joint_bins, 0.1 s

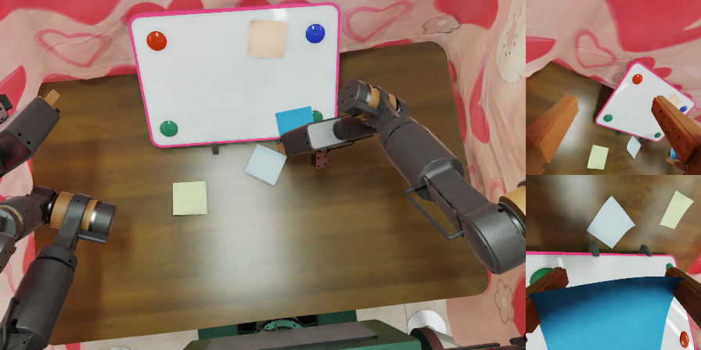R joints 37 112 95 80 -127 -40 -29, 427 -71 154, 11 45 -89, -21 88 42, 69. L joints -143 -99 111 -139 -6 143 -58, 480 346 372, 73 -19 -65, 21 -84 49, 53. Camera 199 24 1132, 17 -2 -98, -11 -99 0

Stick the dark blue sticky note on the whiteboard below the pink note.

128 129 127 124 127 126 131 209 128 128 128 128 128 128 128 184
